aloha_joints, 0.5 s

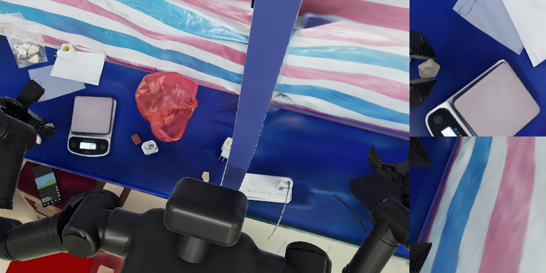R joints 3 -24 -34 -121 10 57 68, 483 -447 166, 75 29 -59, 38 -93 2, 108. L joints 31 53 39 -108 -11 58 -78, 293 573 54, 21 -11 -97, -43 -90 1, 31. Camera -104 -54 1572, 31 9 -95, 27 -96 0
[0.535, 0.917, 0.673, -1.881, -0.189, 1.016, -1.354, 0.29, 0.049, -0.414, -0.598, -2.104, 0.179, 0.987, 1.179, 1.00]

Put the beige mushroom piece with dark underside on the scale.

[0.569, 0.949, 0.737, -1.929, -0.196, 1.063, -1.418, 0.27, 0.049, -0.414, -0.598, -2.104, 0.179, 0.987, 1.179, 1.00]
